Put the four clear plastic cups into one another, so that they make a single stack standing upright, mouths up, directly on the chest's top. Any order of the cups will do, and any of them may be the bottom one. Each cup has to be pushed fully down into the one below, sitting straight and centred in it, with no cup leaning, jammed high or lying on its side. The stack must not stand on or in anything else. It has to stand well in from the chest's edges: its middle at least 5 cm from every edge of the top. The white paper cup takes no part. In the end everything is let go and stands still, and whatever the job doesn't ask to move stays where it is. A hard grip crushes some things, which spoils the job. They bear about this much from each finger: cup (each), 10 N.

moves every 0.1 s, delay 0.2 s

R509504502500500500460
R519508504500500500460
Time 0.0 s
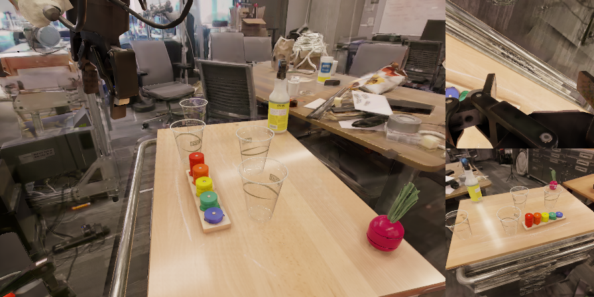C528 R453532349479597510430477568087e394436253

R537515507496500494460
R552521511491499488460
R570527515487498483464
R580531520485499481474
R587535523484499481484
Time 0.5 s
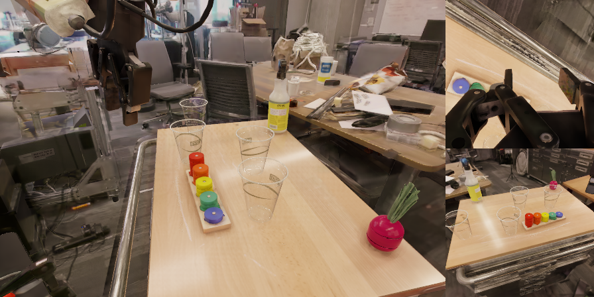C528 R464536349488599506428487568043e399435259

R590537524483500481494
R590536525484500481500
R588535526485500482500
R574529523488500485500
R562524521490500487500
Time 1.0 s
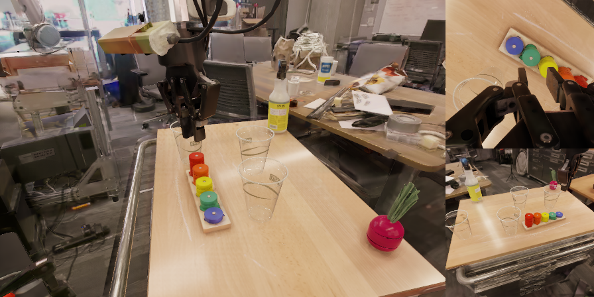C528 R494548354514598486427520566027e413435279

R542514516494501491500
R527505512497501495500
R516499508499501497500
R511496505
R509496503
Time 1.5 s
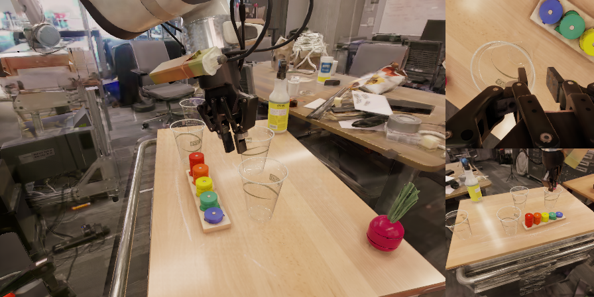C528 R507556359522595478429532563027e425438290

R508497502
R506498501
R504500501
hold
hold
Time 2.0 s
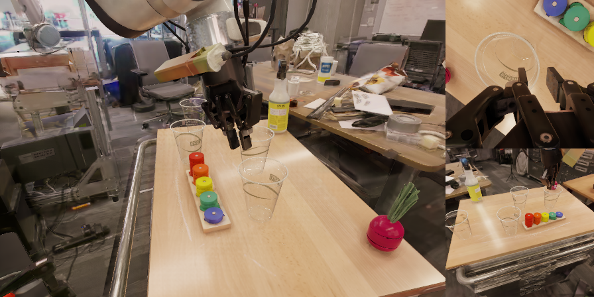C528 R509554359524594478430533564027e425439291

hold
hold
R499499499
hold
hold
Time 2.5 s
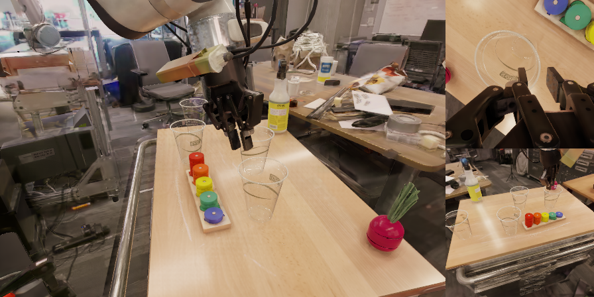C528 R509555360524594477431533564027e426439292

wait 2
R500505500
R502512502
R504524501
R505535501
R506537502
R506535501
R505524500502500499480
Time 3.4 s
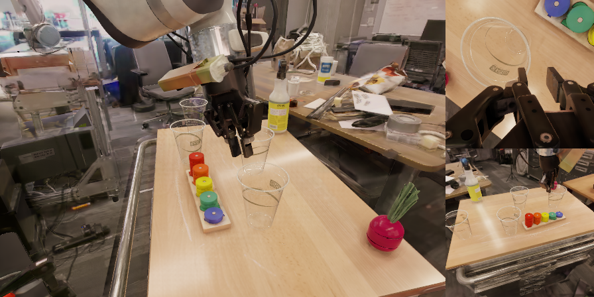C528 R510561359524594476431534563027e428440294

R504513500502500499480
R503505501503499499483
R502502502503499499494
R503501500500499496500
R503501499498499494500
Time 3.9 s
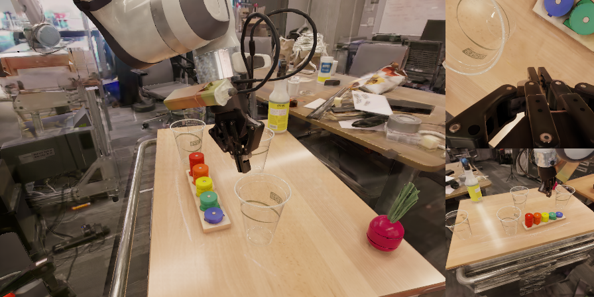C528 R511567359523594475431534564007e431442297

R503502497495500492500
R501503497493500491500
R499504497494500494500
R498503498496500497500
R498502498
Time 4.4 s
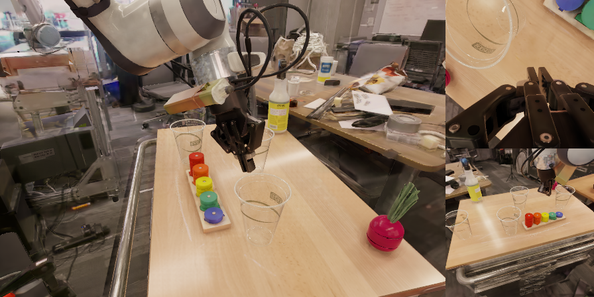C528 R513567359532590471434544561008e431443297

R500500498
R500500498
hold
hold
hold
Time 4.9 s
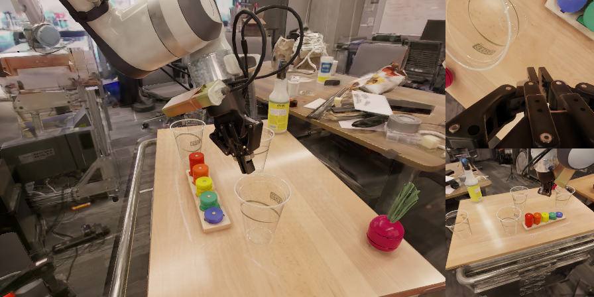C528 R513567358533589470434545560008e431443298

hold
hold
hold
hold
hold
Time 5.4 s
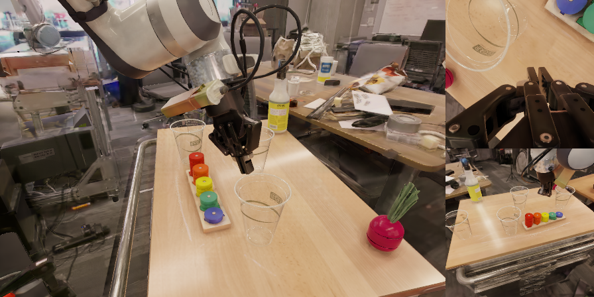C528 R512567358533589469434545560008e431443298

hold
R499490501502505501519
R499480501503509502519
R496467493506518504517
R492458485509525507507
R491466475510526507500
R491478468509524507500
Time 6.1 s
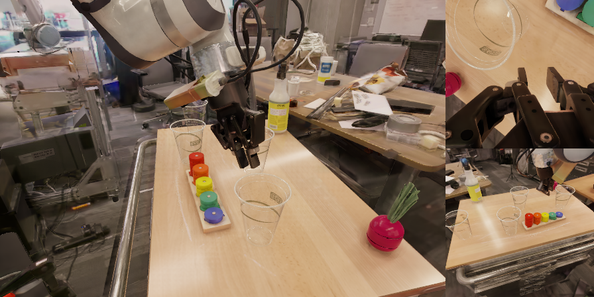C528 R513561357527590467443543570027e430442297

R492497473507516505500
R490512480505509504500
R489522487504505503500
R490527494504502503500
R493529496504501502500
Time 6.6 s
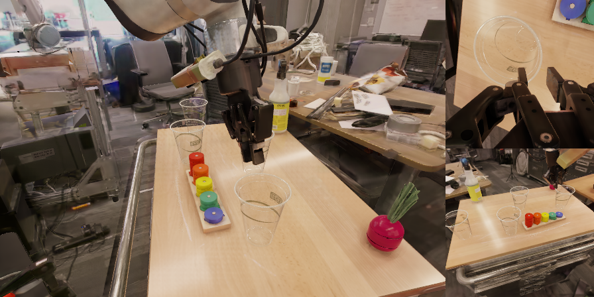C528 R513557348517593467456537582027e429440293

R496530497504501502500
R498523498504501502480
R499515499504501501480
R499507500504501501483
R498503501504501500494
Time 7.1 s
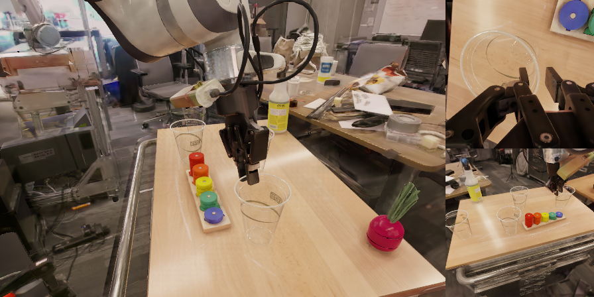C528 R512566347516593467456536582014e431441294

R498502499501501499500
R499502498498501497500
R499502496494500496500
R499502495490500494500
R498501496492500496500
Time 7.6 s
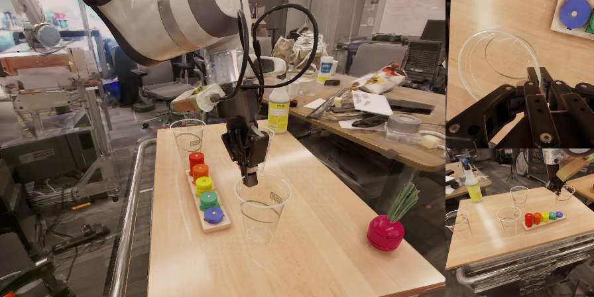C528 R513566346517592466458538582008e431442295

R499500499495500498500
R501499500497500499500
R502498499
R502498499
hold
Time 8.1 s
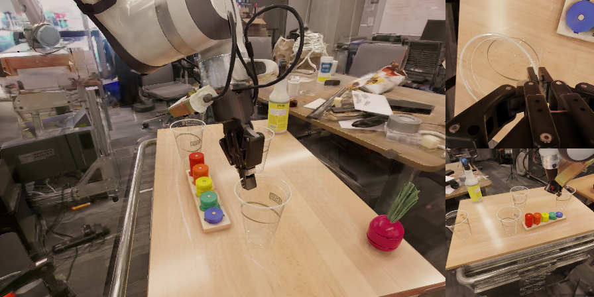C528 R512567346520590461459544580008e431442297

hold
hold
hold
hold
hold
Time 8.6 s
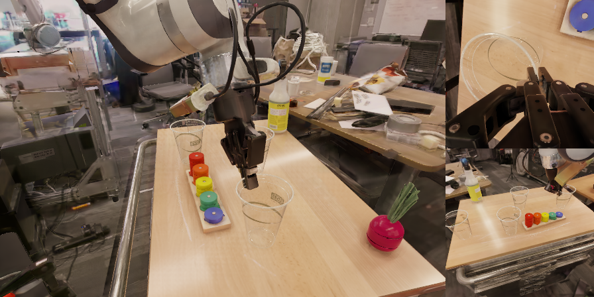C528 R512567345521589460459545579008e432443297

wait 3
R500499498498500499500
R501498497495500497500
R502497495492500496500
R503496495491500495500
R504494495491500495500
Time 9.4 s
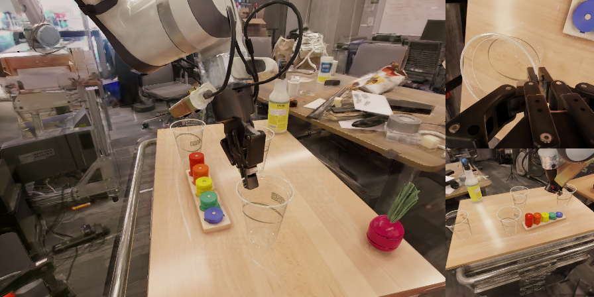C528 R513566344523587456460550577008e432443298

R505492495490500495500
R505486494493500496500
R505481495495500498500
R502470498501500501500
R500461500506500503500
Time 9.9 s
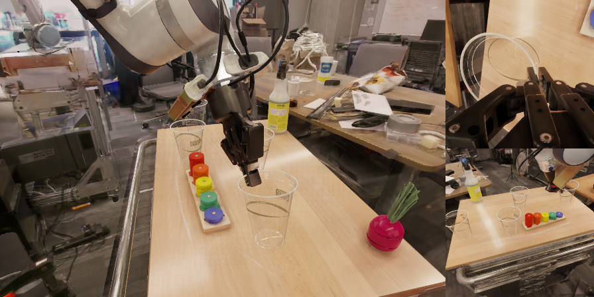C528 R514562342528580446464560571008e431443299

R488456515509498506500
R477455527511497508500
R465459543510496508500
R457464555509495508500
R453469563508494508500
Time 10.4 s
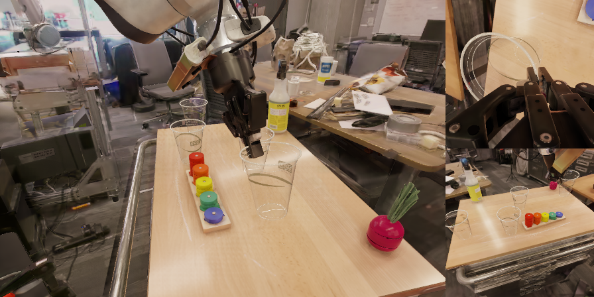C528 R512548349527584453462554575008e427441296

R454471566508494509500
R456475566508494509500
R458479567507494508500
R459486569505494507500
R459492571502495506500
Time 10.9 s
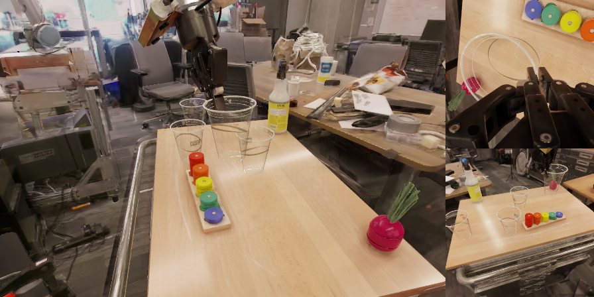C528 R495536374526589463455545577008e423441298

R459498574501496505500
R459503576500496505500
R460505575500497505500
R462506572500497504500
R470505561501498504500
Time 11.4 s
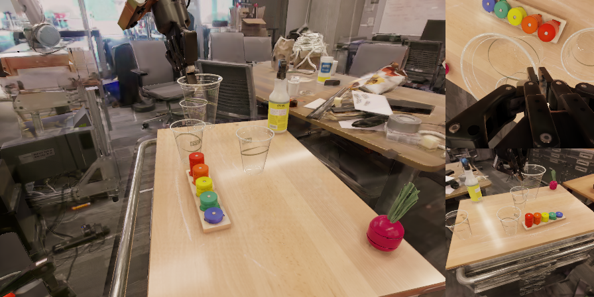C528 R480532399527590466448543573008e423446310

R476503551501499504500
R487502533501499504500
R495500520501500503500
R499499511501500503500
R499499506501500503500
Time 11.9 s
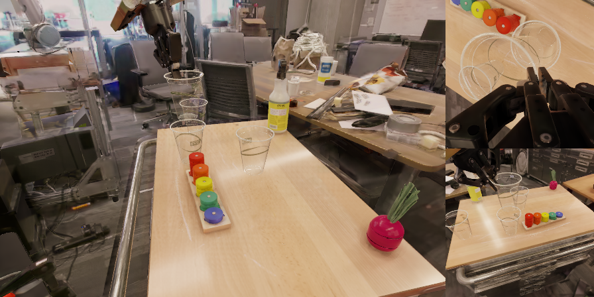C528 R471534415527590467446543572008e424455322

R498499504501500503500
R498499503501500503500
R497500503500500503500
R498500502
R499501501
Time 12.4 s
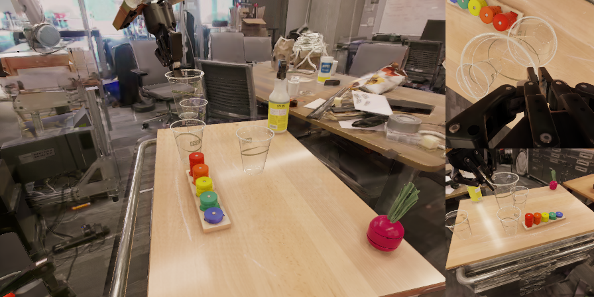C528 R471533416526591467446542573008e424456323

hold
hold
hold
hold
hold
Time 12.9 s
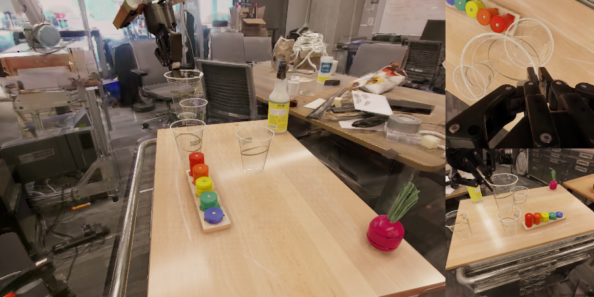C528 R471534417525591467445541572008e425457324

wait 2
R500507498
R500514496
R500528493499500499500
R500540491
R500548493
R500551495
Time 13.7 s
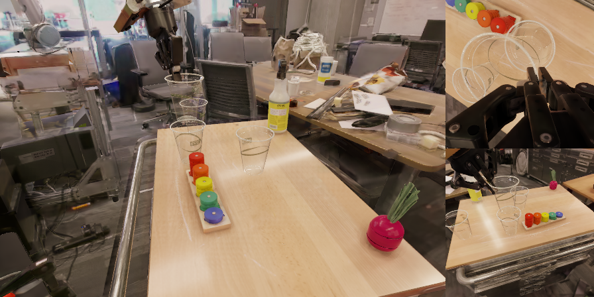C528 R471539415524591465444542571008e425458324

R500545496501501497500
R501539498501501497500
R501528499502501497500
R502520500502500496500
R502512499502500496500
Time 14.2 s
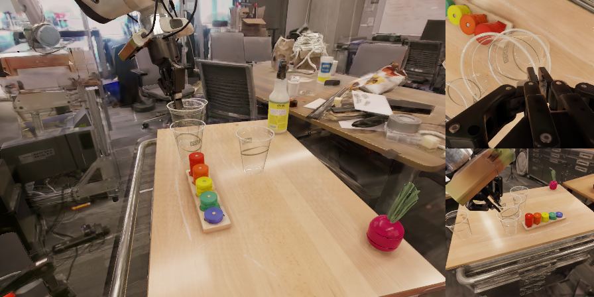C528 R471555414523590464444543571008e426460326

R502508499502500496500
R502504500502500496519
R502503501502500496519
R502502501502500496517
R502503501502500496507
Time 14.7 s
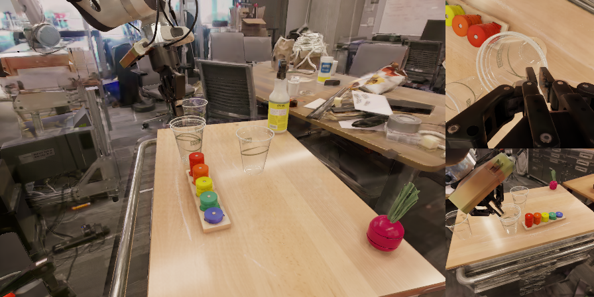C528 R470557414523590464443543571020e426461327

R502503500502500496500
R502503500502500496500
R502502499501500496500
R500500498501500497500
R499498498
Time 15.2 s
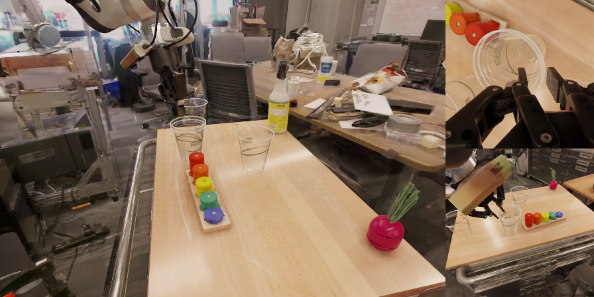C528 R471558415525590465445543571027e426460327

R499497498
R499496498
R500497498
hold
hold
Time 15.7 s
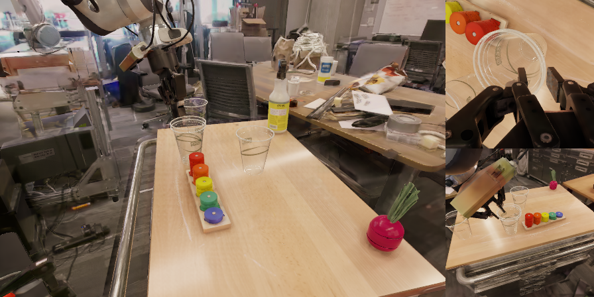C528 R471558414526590466445543572027e426460326

hold
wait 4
R502490502
R503479502
R523477497501500501500
R542477490502500503500
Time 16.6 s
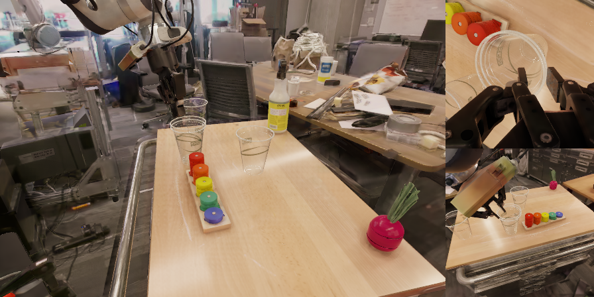C528 R471557414527590466445543572027e427459325

R564487481502500504500
R578498477503499506500
R581507477504499507500
R577512478505499507500
R560513485504499507500
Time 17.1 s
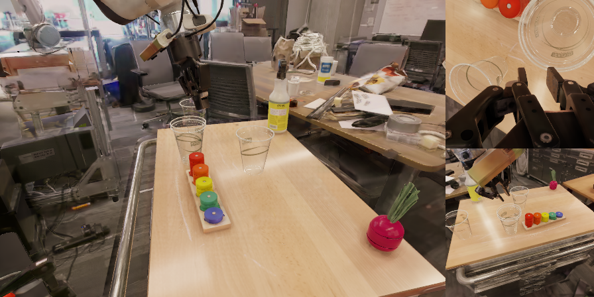C528 R494551407526592469446540574027e431457321

R545513491504498507500
R523510501503498506500
R508506508502498505500
R499503511501499504500
R496502512501499504500
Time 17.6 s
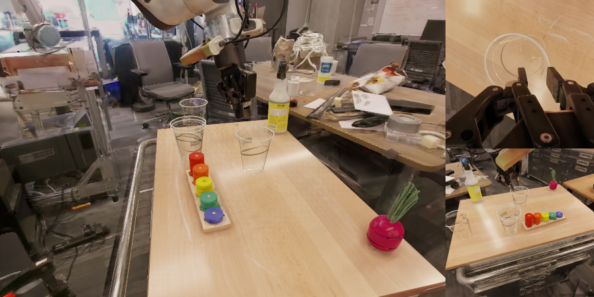C528 R513555400523593472445536575027e439459319

R497503511501499504500
R497503510501499504500
R499503507500499503500
R499502504
hold
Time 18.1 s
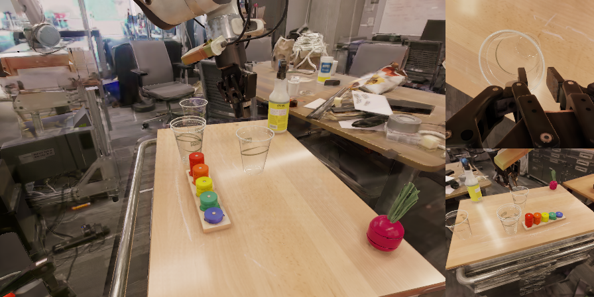C528 R512555402521594474443533575027e439460319

hold
R500498498
R500498498
R500499498
R500499498
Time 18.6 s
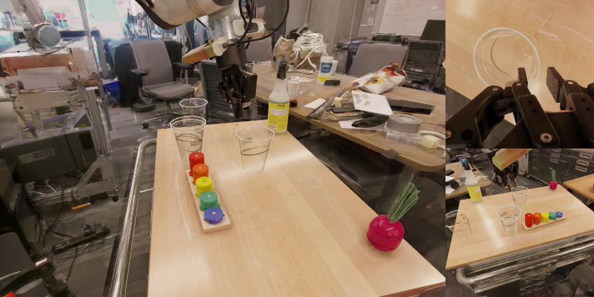C528 R512555403520594473443533575027e440461321

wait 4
R499506500
R500512500
R501523499
R502534499
R503535499
R504533499
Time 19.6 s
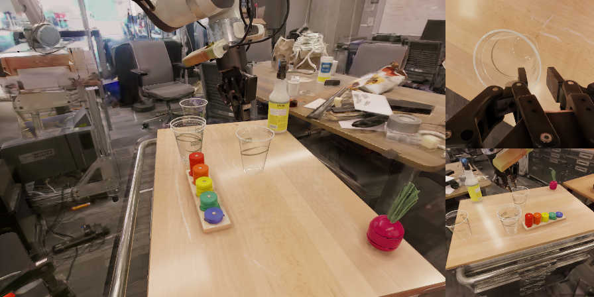C528 R512559402519594472442534574027e440462321

R503522500502500499480
R502512502502501498480
R502506502502501498483
R501503503503501498494
R502503502500501496500
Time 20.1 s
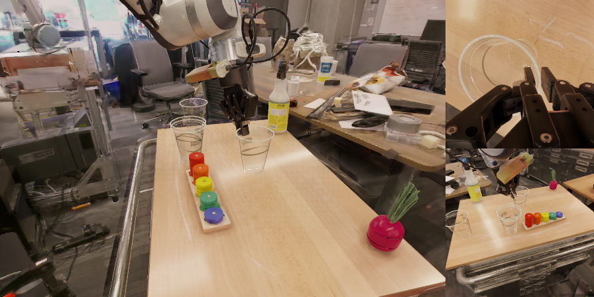C528 R513567401519594471442534574007e441464323

R503503500497501494500
R504503497493501492500
R505502496490500490500
R506502497492500491500
R506501499495500493500
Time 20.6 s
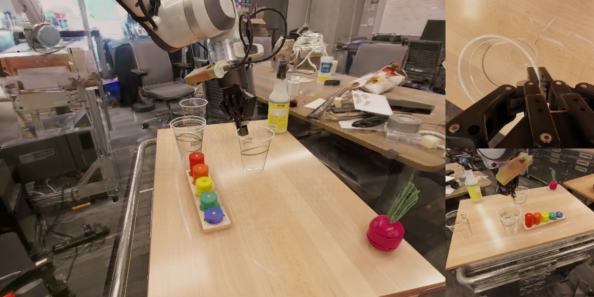C528 R513567401522592468443539573008e440465324

R508500500497501495500
R509499499498501496500
R508498499498501497500
R507499499498501497500
R505500500498501497500
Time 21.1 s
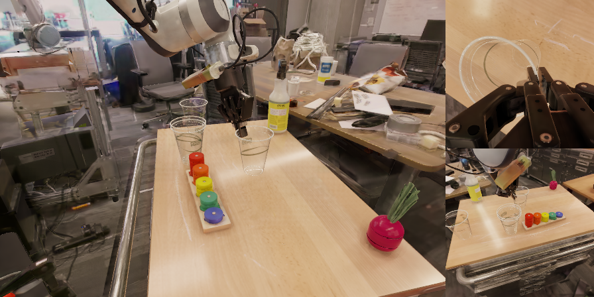C528 R513567401526590466444543571008e439466326

R503501501
R501501502
hold
hold
hold
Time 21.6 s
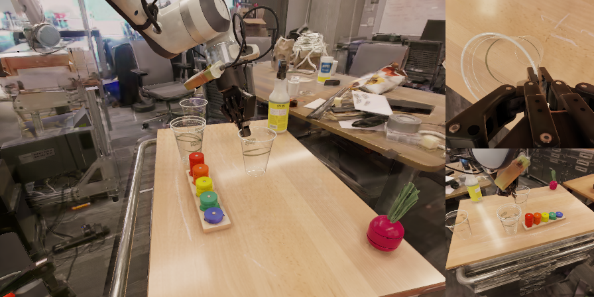C528 R515567401528589464446546571008e440467326

hold
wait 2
R501498497498500499500
R502498496496500497500
R503496495493500495500
R504495495492500494500
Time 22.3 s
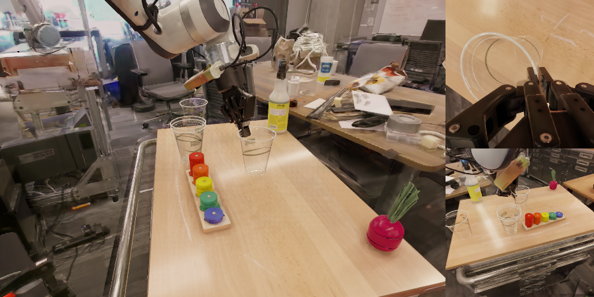C528 R515567400528588462447547570008e439468327

R505494496491500493500
R506492496491500492500
R507486496493500494500
R507480496496500496500
R504467497501500500500
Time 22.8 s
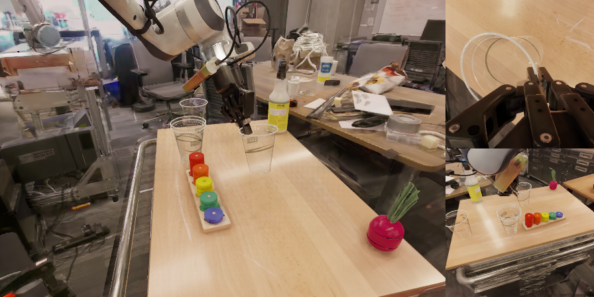C528 R515564398535581453451558564008e438469329

R501456498505499503500
R485446502508497507500
R468440505510495510500
R448439509510494512500
R434441511510492513500
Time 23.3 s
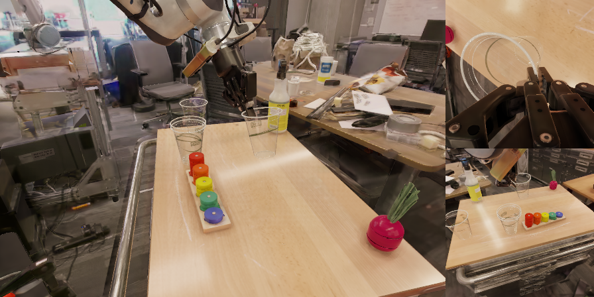C528 R516550400536583457451556567008e435464326

R422452513509491512500
R416462514507490510500
R414481514504490508500
R414495513502490506500
R428506510501493505500
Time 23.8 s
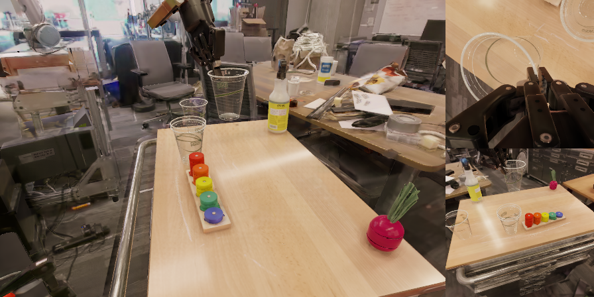C528 R491530410531590470439543567008e428454320

R441510506500495504500
R465509499500497503500
R482506494500499503500
R493503492501500503500
R496501492501501503500
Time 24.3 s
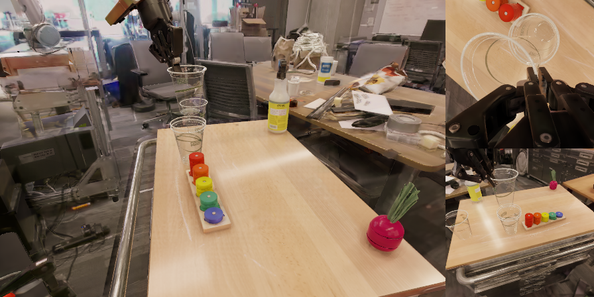C528 R471531415532591472433542561008e422452319

R496501492501501503500
R495501492501500503500
R495501493501500503500
R496500496
R498500499
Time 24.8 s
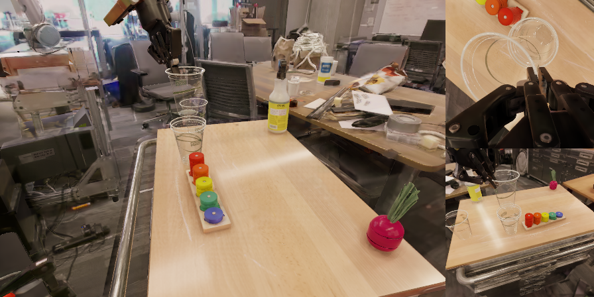C528 R470532414530591471433542562008e421451318

hold
R501502502
R501502502
R501501502
R501500502
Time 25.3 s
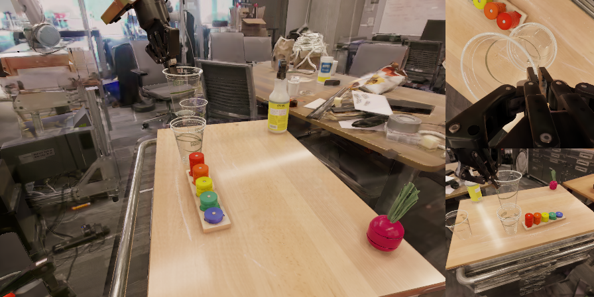C528 R470531413529592472433540562008e421450316

hold
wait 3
R501507501500500499500
R502514501499500498500
R502528500498501497500
R503540499497501496500
